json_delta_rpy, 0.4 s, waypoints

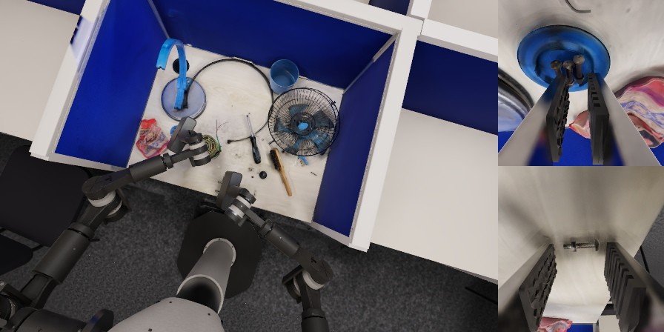R 422 60 19, 0 43 -90, -100 1 0, 33. L 584 304 29, 9 50 -86, -98 18 0, 13. Camera 435 -57 1228, 9 2 -100, 28 -96 0

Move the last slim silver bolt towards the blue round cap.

{"right": {"position": {"x": -1.9, "y": -0.6, "z": 8.0}, "rotation": {"roll": -0.1, "pitch": 0.2, "yaw": -0.2}, "grip": 0.39}, "left": {"position": {"x": -19.2, "y": -5.7, "z": 25.0}, "rotation": {"roll": -3.0, "pitch": -1.2, "yaw": -5.3}, "grip": 0.44}}
